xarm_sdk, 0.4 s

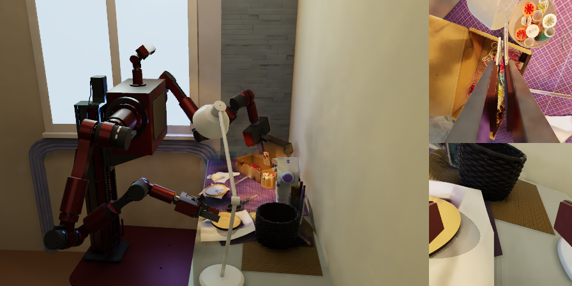R 392 -433 104, 94 -2 -35, 10 -95 30, 92. L 558 95 156, 25 11 -96, -48 -85 -22, 5. Camera 526 -1711 852, -10 93 -34, 99 11 0
right.set_servo_cartesian([391.9, -432.8, 104.2, 139.3, -62.4, 43.2])
right.set_gripper_position(846)
left.set_servo_cartesian([557.7, 95.3, 156.1, -166.9, -8.8, -31.7])
left.set_gripper_position(44)

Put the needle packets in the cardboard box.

left.set_servo_cartesian([550.2, 118.7, 152.2, -165.2, -10.1, -32.9])
left.set_gripper_position(0)
